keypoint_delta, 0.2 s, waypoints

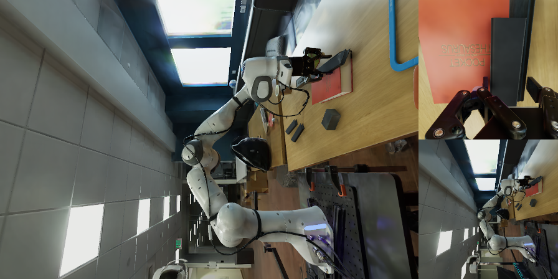R 716 450 -514, -1 100 -2, -28 -2 -96, 62. Camera 516, 96 -4 -28, 4 100 0

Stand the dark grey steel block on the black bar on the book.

R520457528491500512509501490
